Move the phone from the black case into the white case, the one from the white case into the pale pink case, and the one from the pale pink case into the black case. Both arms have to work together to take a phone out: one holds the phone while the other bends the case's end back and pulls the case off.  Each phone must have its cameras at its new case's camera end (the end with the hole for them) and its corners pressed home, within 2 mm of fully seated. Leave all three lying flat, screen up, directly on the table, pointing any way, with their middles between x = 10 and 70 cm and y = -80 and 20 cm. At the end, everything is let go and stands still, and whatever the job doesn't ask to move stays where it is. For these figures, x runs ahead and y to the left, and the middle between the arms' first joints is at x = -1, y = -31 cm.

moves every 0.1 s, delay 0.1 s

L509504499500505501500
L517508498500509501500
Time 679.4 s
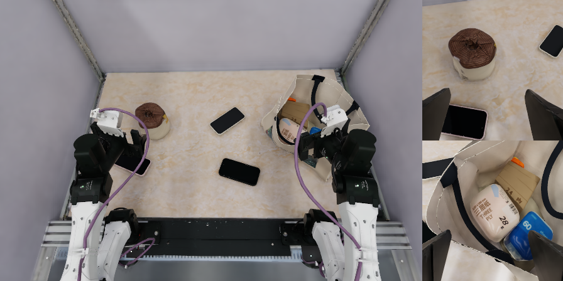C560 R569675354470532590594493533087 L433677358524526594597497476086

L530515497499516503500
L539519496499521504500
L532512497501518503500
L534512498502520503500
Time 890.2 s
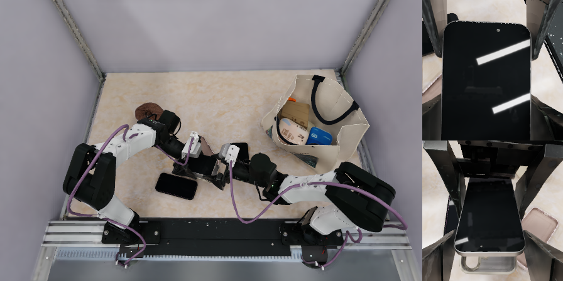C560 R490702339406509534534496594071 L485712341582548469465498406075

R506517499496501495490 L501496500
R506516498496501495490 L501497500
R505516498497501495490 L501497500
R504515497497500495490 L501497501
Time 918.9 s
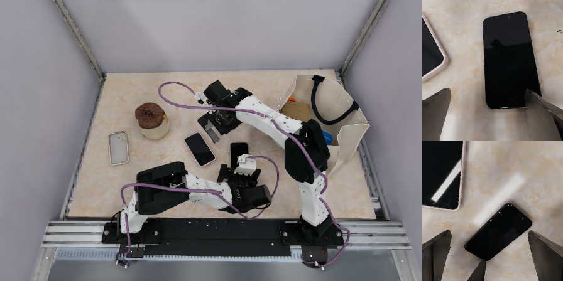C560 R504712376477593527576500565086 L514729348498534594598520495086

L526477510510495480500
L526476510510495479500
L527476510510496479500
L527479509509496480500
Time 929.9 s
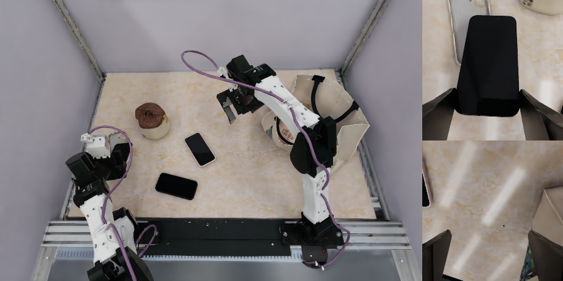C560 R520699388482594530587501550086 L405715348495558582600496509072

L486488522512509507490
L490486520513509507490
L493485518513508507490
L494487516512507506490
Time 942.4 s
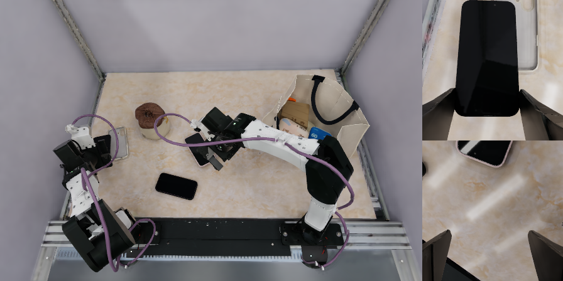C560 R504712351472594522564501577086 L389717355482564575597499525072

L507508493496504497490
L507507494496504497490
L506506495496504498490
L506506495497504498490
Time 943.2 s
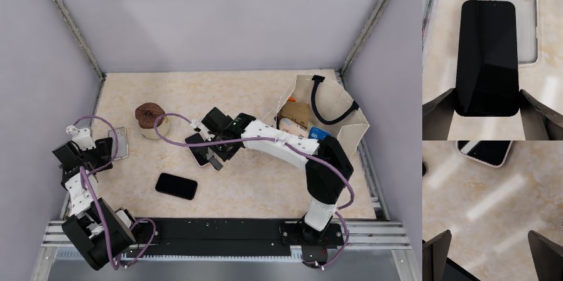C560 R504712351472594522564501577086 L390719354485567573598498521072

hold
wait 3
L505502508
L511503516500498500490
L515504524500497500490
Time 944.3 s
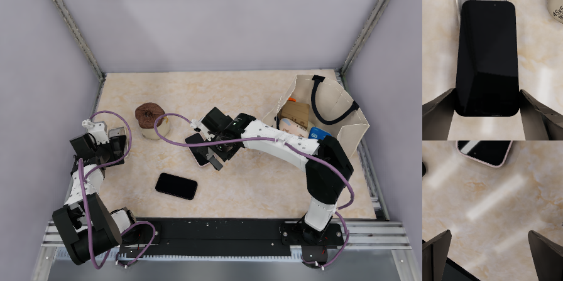C560 R504712351472594522564501577086 L400723361492570571599496516072

L494495517504490503490
L491496511504491503490
L490498507504492503490
L491500506503494502490
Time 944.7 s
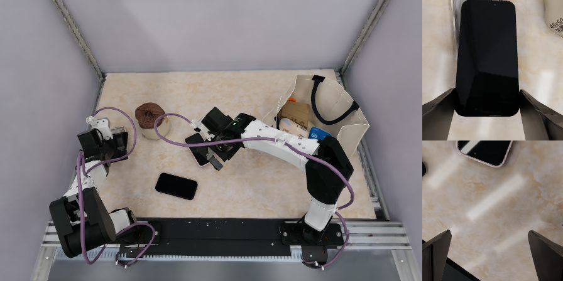C560 R504712351472594522564501577086 L401723364488570571598497520072

L493505504503495502490
L494509503502495502490
L496508502501495501490
L497510500501495501490
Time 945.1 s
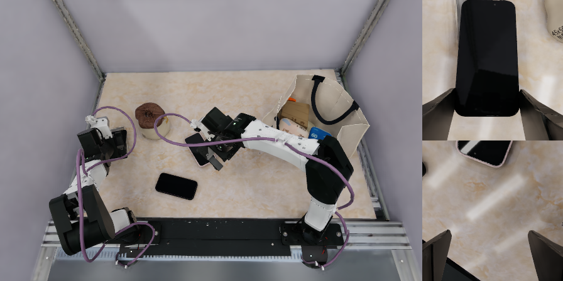C560 R504712351472594522564501577086 L400723366487568572598497520072

L496512499500495501490
L496512498501495501490
L496513498500495501490
L497515497500495501490
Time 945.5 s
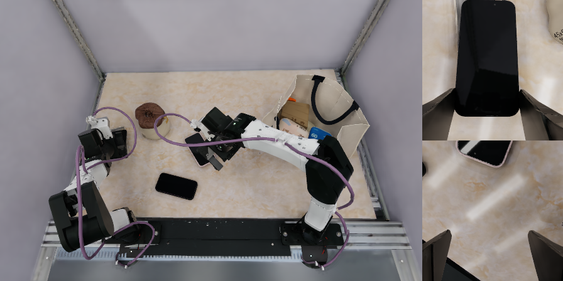C560 R504712351472594522564501577086 L400725367487567573598497520072

L498515496499496501490
L498514495498495501490
L498512493498495500490
L498512493497495500490
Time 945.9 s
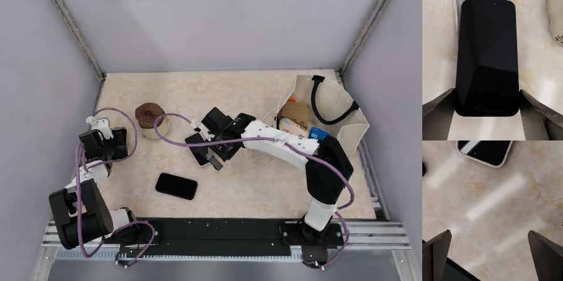C560 R504712351472594522564501577086 L399726368486566574598498520072

L498512492497495500490
L499512493497496500490
L499511493497496500490
L499510493497497500490
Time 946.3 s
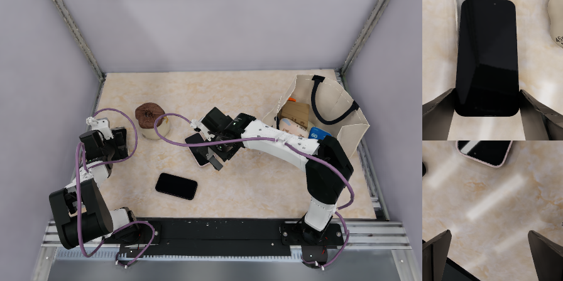C560 R504712351472594522564501577086 L399726368486565575598497521072

L499509493496497500490
L500506494497499500490
L499506494496499500490
L499505494497499500490
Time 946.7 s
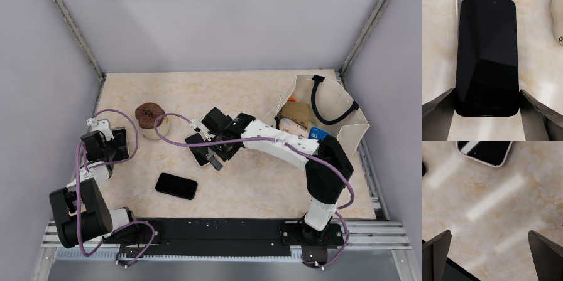C560 R504712351472594522564501577086 L399727368484565574597497523072

L500505494497499500490
L500505495497499500490
L500505495497499500490
L500505495
L500504495
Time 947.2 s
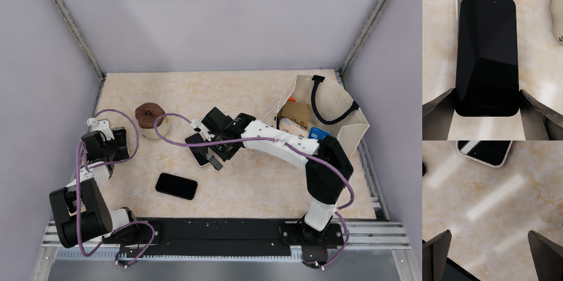C560 R504712351472594522564501577086 L399727367484565574597498523072

L501504496
L501503497
L501502498
hold
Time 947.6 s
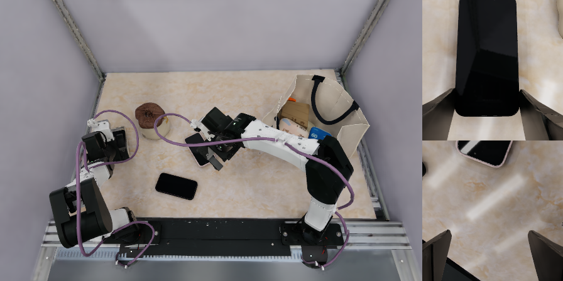C560 R504712351472594522564501577086 L399729366482568571597499525072

L501494506503502499490
L502494506503502499490
L502497506503502499490
L502499506503502500490
L502499507503502500490
L501499507503502500490
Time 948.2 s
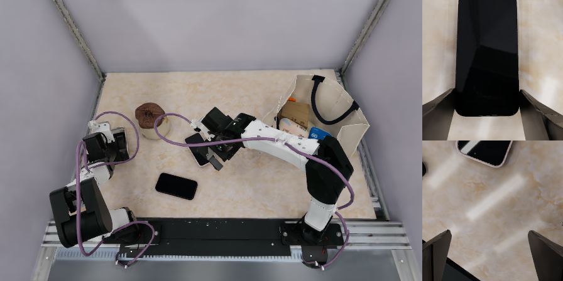C560 R504712351472594522564501577086 L399730365482569570597499526072

L501498510503502500490
L500497513503501500490
L499496516503501500490
L498494519504501500490
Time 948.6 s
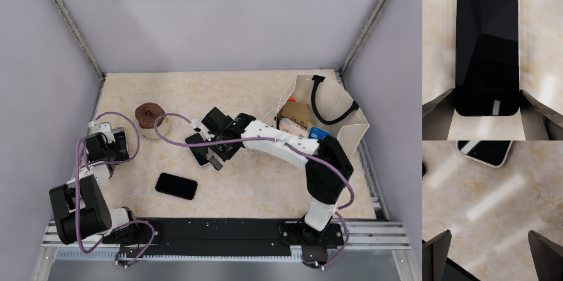C560 R504712351472594522564501577086 L399732365483570569597499525072

L496490522505501501490
L496487524507501501490
L495485526508501502490
L495485528509501502490
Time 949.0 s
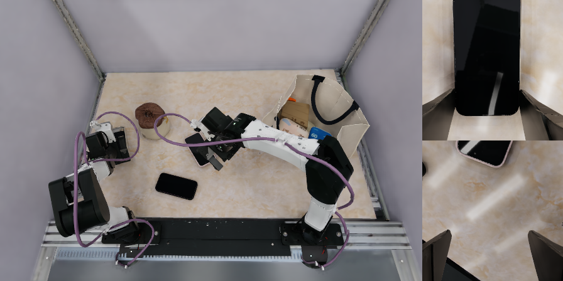C560 R504712351472594522564501577086 L399734366484572567597498525072

L495485528510501502490
L495486528512501503490
L496487527513501503490
L496487527514501503490
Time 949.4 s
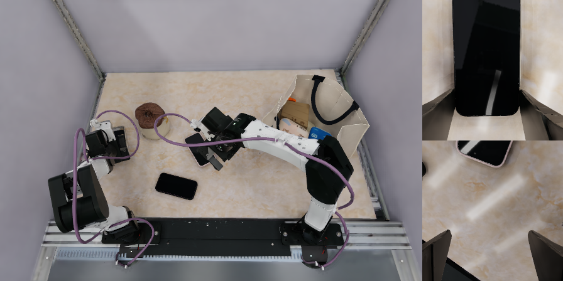C560 R504712351472594522564501577086 L398734367483572567597499526072

L496488526514501503490
L500500500500500500490
L500500500
hold
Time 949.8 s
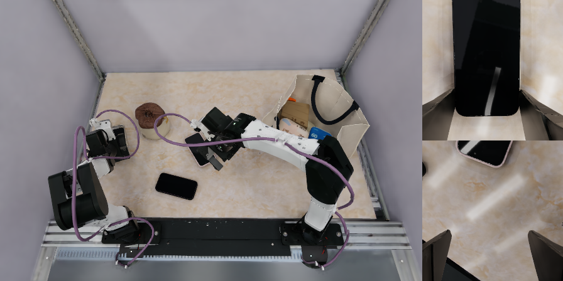C560 R504712351472594522564501577086 L398734369483571569597498526072

hold
L500494500
L500487500
L500481500
L500476501
L498476506503500501490
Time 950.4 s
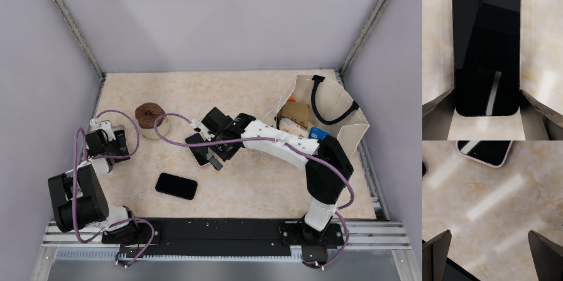C560 R504712351472594522564501577086 L399734366484574565597498526072

L496477511506500502490
L495478515507500503490
L494479516508500503490
L494479516508500503490
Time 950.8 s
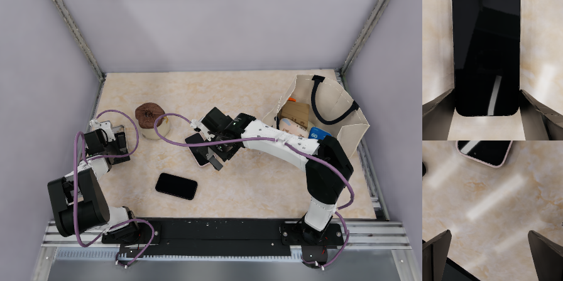C560 R504712351472594522564501577086 L399733364485576563597498526072

L495479516508500503490
L495480516508500503490
L495481515508500503490
L496486512507500502490
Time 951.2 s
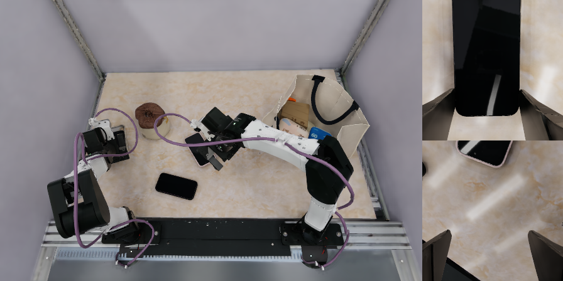C560 R504712351472594522564501577086 L399730366484575564597498526072

L498492509505500502490
L499496506503500501490
L500498504
L499499502
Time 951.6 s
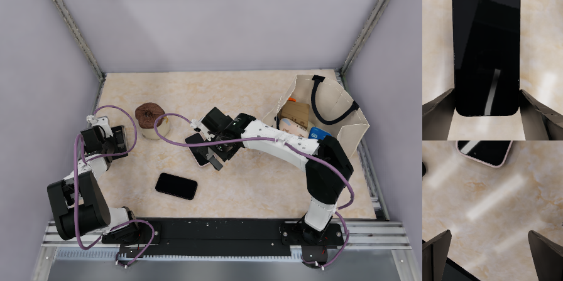C560 R504712351472594522564501577086 L398728368483572567597499526072

hold
hold
hold
hold
L500514500500500499516
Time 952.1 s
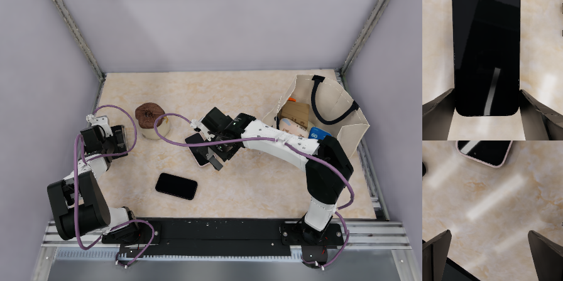C560 R504712351472594522564501577086 L398728368482571568597499526072

L500527500501501499516
L501517500499501499514
L505509493495501497500
L504500497487502496500
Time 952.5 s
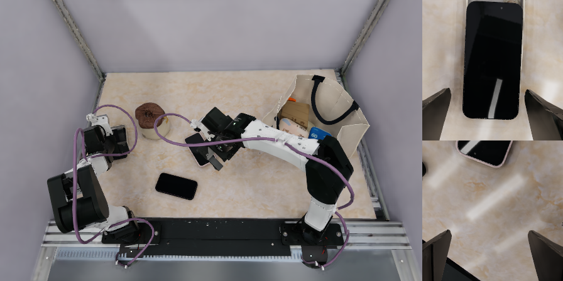C560 R504712351472594522564501577086 L396729372481568571597500526086

L501498504481502494500
L499504509473503493500
L501520503465503491500
L505530494460503490460
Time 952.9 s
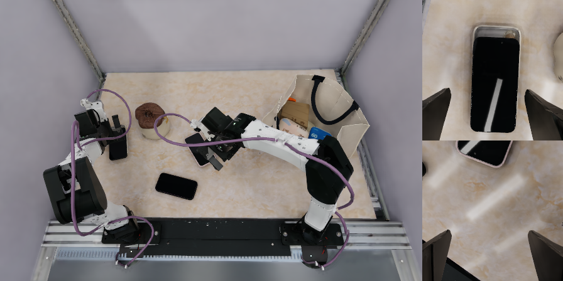C560 R504712351472594522564501577086 L392720382482571568597499526086

L506530488459504491460
L508535479465503493460
L509540472472503494487
L511542466477503495492
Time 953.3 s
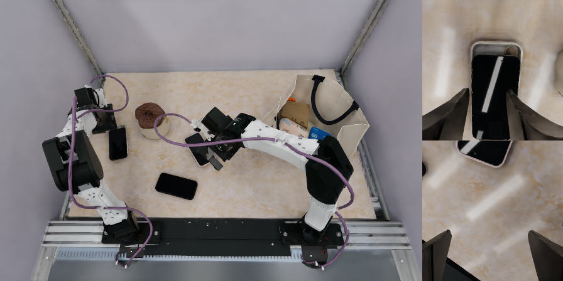C560 R504712351472594522564501577086 L391723390487586550597500525040

L510538468481503496500
L508533473485503497500
L508528475487503498500
L508527476488503498500
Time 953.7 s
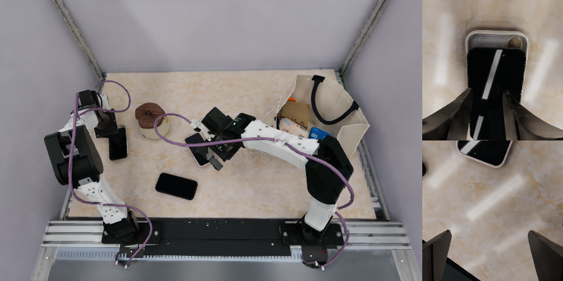C560 R504712351472594522564501577086 L391728387489590543597500525036

L508529476489503498500
L508530476489503498500
L509532475488503497500
L508531476488503498500
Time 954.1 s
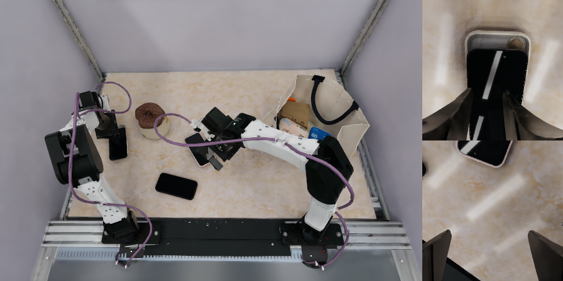C560 R504712351472594522564501577086 L391730387489590543597500525036

L508529476489503498500
L508527476489503498500
L509524476489503498500
L508522476489503498500
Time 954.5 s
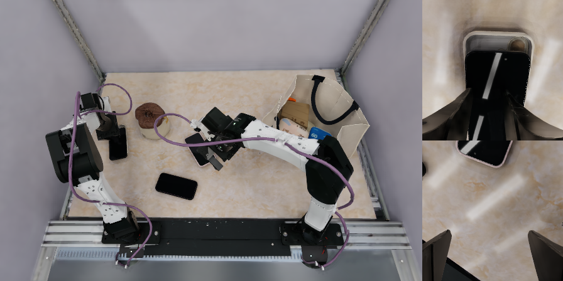C560 R504712351472594522564501577086 L391732387489590543597500525036

L509522476489503498500
L509523475489503497500
L508521477489503497500
L508520477489502497500
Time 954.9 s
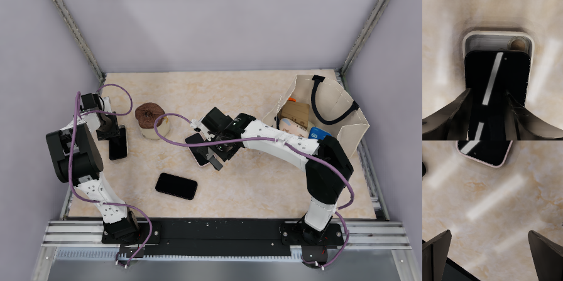C560 R504712351472594522564501577086 L391733387489590542597500524036

L508520477489502497500
L508520477490501497500
L508520477490501497500
L508520477490501497500
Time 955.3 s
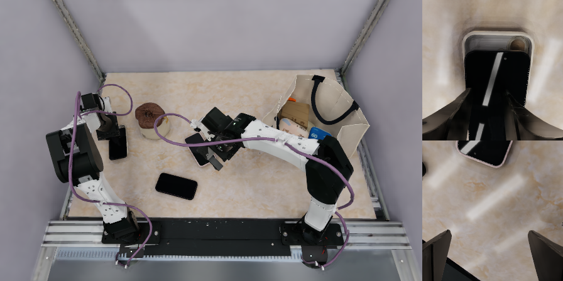C560 R504712351472594522564501577086 L391733387489590543597501524036

L508520478489501497500
L508520477489501497500
L508520477489501497500
L508520477489501497500
L500500500500500500500
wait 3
L500495499
L500489499
L500482499
L500476499
L500477501
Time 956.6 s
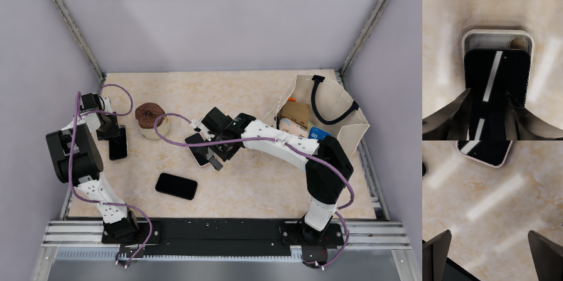C560 R504712351472594522564501577086 L391733386489590541597501523036

L499478503
L498480505503500501500
L498480505504500501500
L498480507504500502500
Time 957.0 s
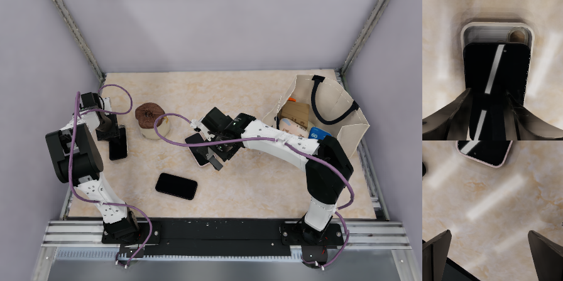C560 R504712351472594522564501577086 L392732385490592539597500523036

L498480507505500502500
L498481507505500502500
L498485505504500501500
L499492503
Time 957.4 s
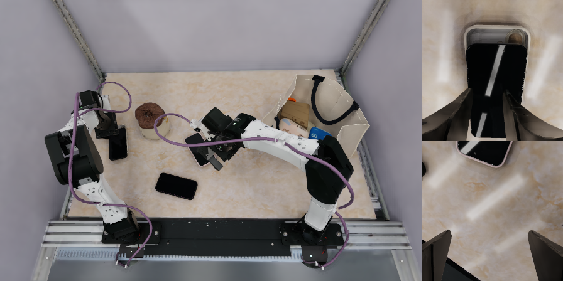C560 R504712351472594522564501577086 L392728386489590542597501523036

hold
L501504498
L501504498
L500504499
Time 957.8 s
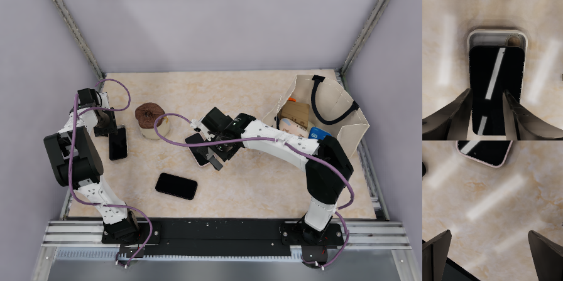C560 R504712351472594522564501577086 L391726387489590543597501523036

L500504499
L500504499
L500504499
L500503499
L501503499
L501503499
L501493499
L501483499
L500470500
L500459503
L500450501503500501500
L502445496504500501500
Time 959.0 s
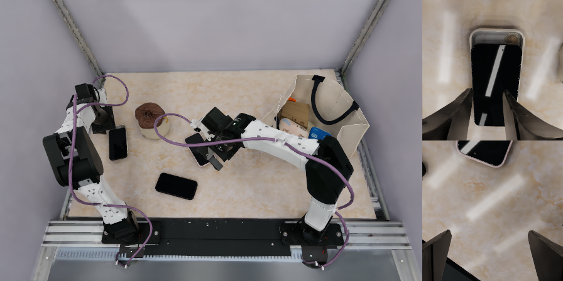C560 R504712351472594522564501577086 L391720388489590542597501523036

L504458488511500502500
L506472483517500504500
L508489479522501505500
L508497484526502505500
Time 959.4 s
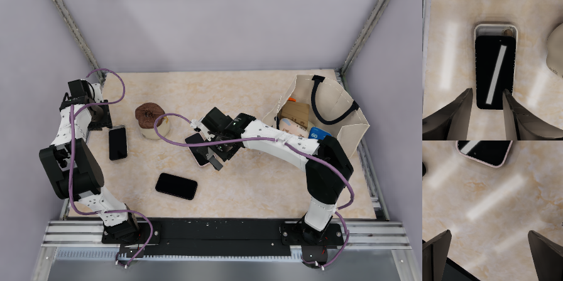C560 R504712351472594522564501577086 L393710383487586549597502523036

L504497494530502506500
L501493499533501507500
L500490501535501508540
L500487502536501508540
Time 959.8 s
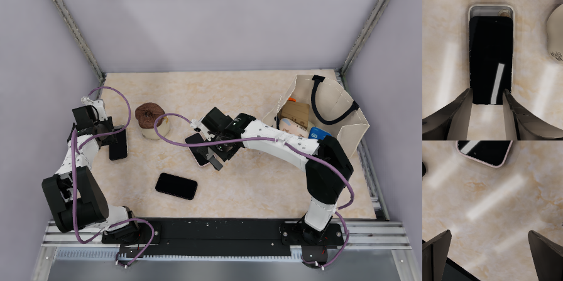C560 R504712351472594522564501577086 L396715374484575565597501523041

L500485502536502508540
L500483502536502508513
L501485502535502508509
L501487502533502508500
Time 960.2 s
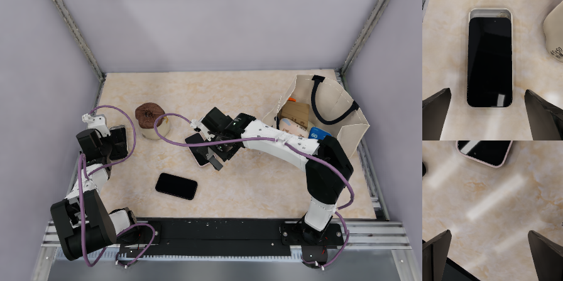C560 R504712351472594522564501577086 L398719369481555581597501522086

L500493505527501506500
L498495509522501505500
L497490512517501503500
L497491511515500502500
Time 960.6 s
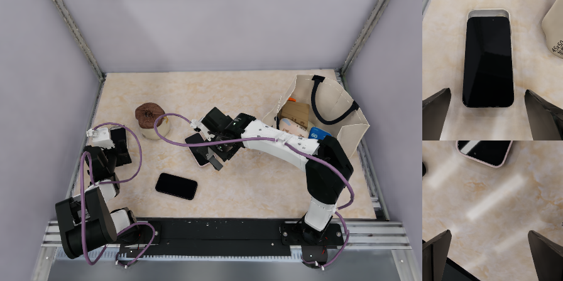C560 R504712351472594522564501577086 L399725367480541589598502521086

L497490509514500502500
L498497506512500501500
L499497504509500501500
L499493505510500501500
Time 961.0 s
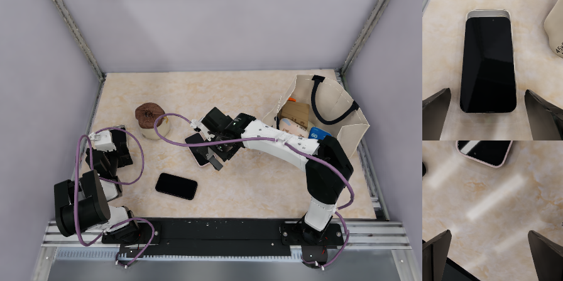C560 R504712351472594522564501577086 L398728368480537591598502521086

L499489506510500501500
L499494504509500500500
L500497503508500500500
L500497503508500500500
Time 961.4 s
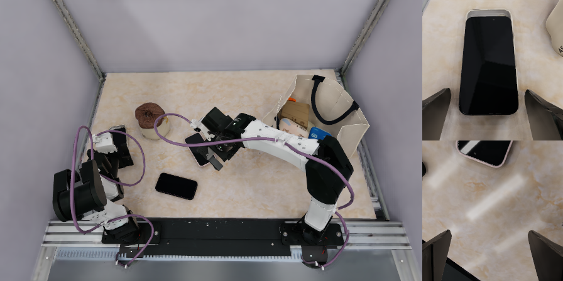C560 R504712351472594522564501577086 L398730368479534592598502521086

L500495503508500500500
L500489504508500500500
L500487504508500500500
L500487503507500500500
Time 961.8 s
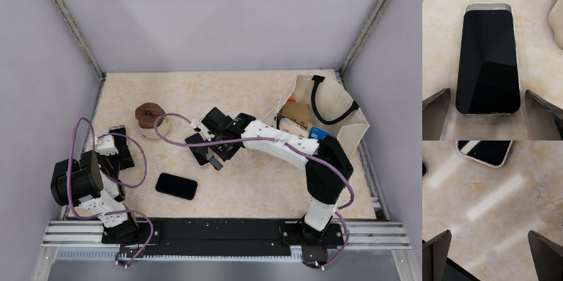C560 R504712351472594522564501577086 L398732368479533592598502521086

L500489502506500499500
L501492501505500499500
L501493501504500498500
L501494501504500499500
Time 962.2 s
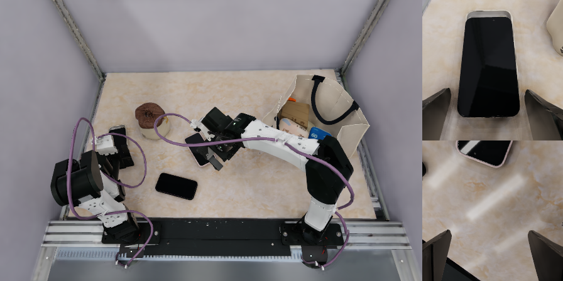C560 R504712351472594522564501577086 L398730369479530593598502521086

L500496501
L500497500
hold
hold
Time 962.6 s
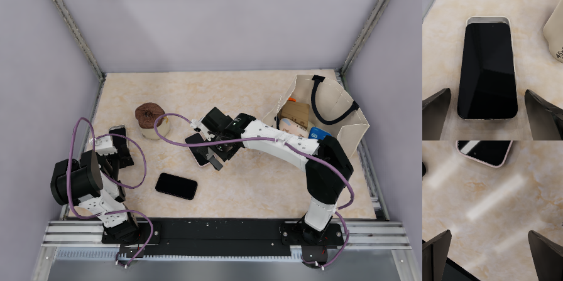C560 R504712351472594522564501577086 L398729369479527594598501521086

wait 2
L500503500
L500505500
L500507500
L499507500
L499505500
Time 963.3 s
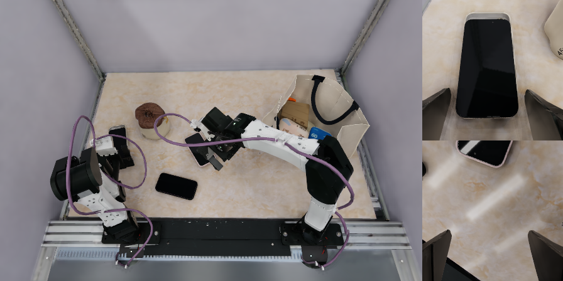C560 R504712351472594522564501577086 L398731369480528594598500521086

L499503501
hold
L499498502
L499497502
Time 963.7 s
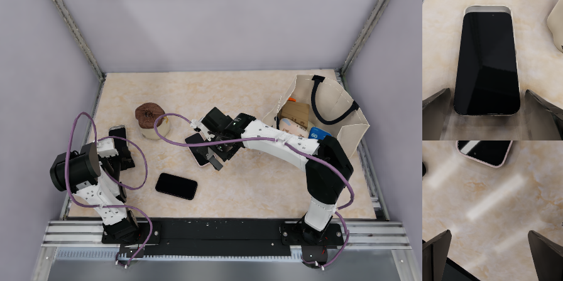C560 R504712351472594522564501577086 L398733368480529594598500521086

L499498501
hold
hold
hold
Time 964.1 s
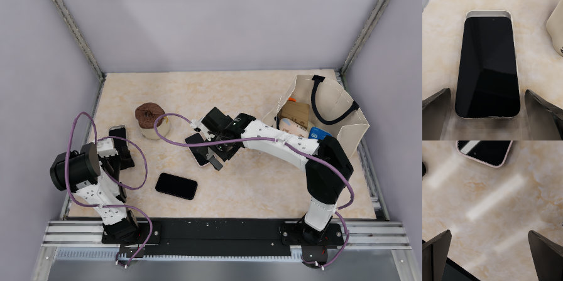C560 R504712351472594522564501577086 L398732369479527594598501521086

hold
L500501500499500500474
L500500500499500500474
L500500500500500500481
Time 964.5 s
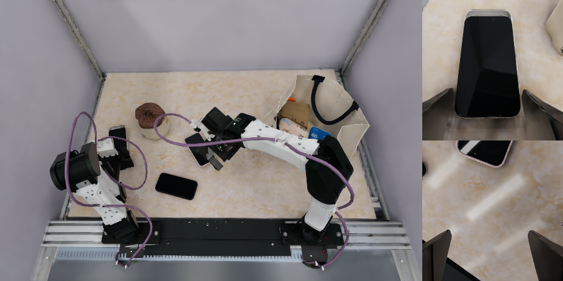C560 R504712351472594522564501577086 L398732369479527594598500521075

L500500500500500500489
L500500500500500500489
L500500500500500500489
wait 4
L501499500498500499490
L502498500497500497490
L502496501494500497490
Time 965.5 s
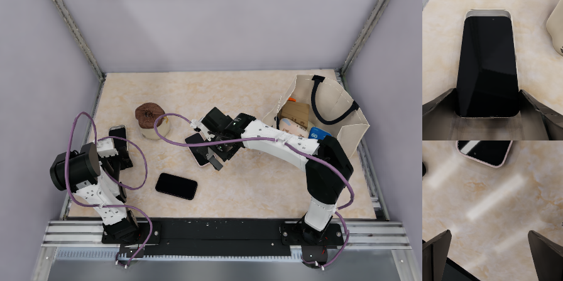C560 R504712351472594522564501577086 L398732369480528594598500521071

L501494502492500496490
L500492505490500496490
L499492507488499496490
L499494506486499496490
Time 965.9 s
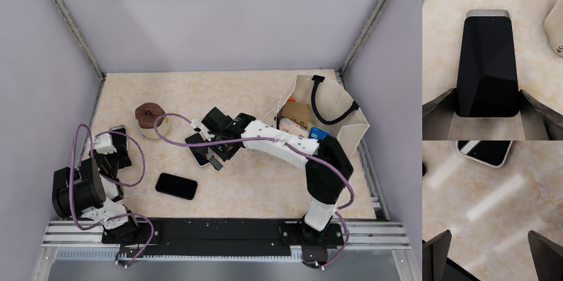C560 R504712351472594522564501577086 L398729368481534592598499521071

L499497505485499496490
L499500503486499497490
L498499503488499498490
L499499502492499499490
